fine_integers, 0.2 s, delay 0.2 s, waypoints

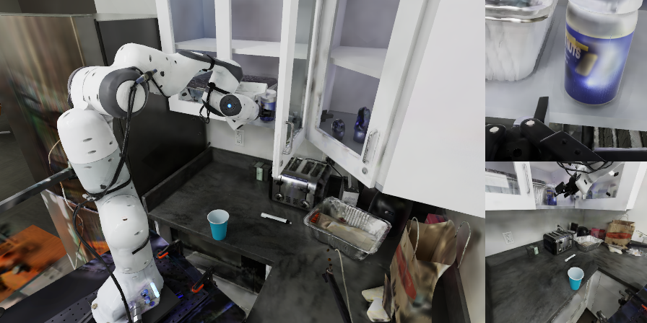R 674 53 536, 87 32 -38, 36 -93 2, 85. Camera -224 -656 943, 65 58 -49, 67 -74 0
67402,5288,53571,-24164,-4630,-16350,8468

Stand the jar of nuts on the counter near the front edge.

67755,5063,53033,-24146,-4213,-16324,8453
